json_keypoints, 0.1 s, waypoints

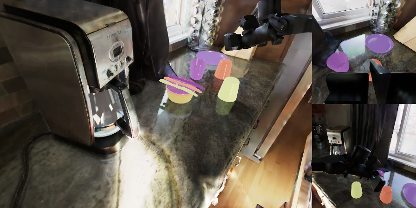R 435 -238 175, 74 -42 -53, -49 -87 0, 0. Camera 189 547 420, 52 -60 -61, -75 -67 2
{"arm": {"points": [346.1, -187.8, 238.2, 439.9, -229.1, 175.0, 430.2, -246.5, 175.0]}}

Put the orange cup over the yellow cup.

{"arm": {"points": [330.3, -216.1, 198.6, 433.8, -238.9, 134.9, 404.9, -291.5, 135.1]}}
